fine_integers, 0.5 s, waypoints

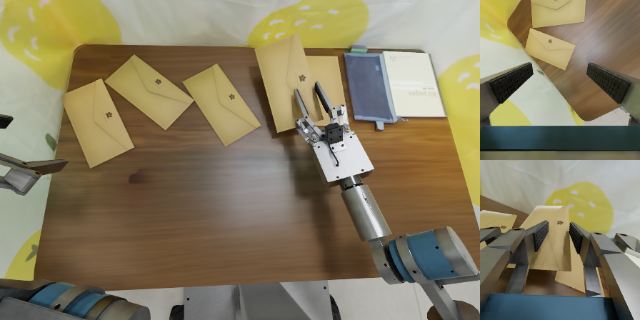R 549 -84 88, 96 15 -22, 20 -95 24, 38. L 416 400 174, 32 -1 -95, -64 -74 -21, 93. Camera 283 108 529, 25 -7 -96, -6 -100 6
54876,-8374,8822,23556,4832,19238,3837,41596,39954,17425,-27911,10916,-4574,9268

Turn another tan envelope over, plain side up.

54562,-8164,9019,22791,5645,18989,3457,41598,39956,17436,-27910,10913,-4582,9268
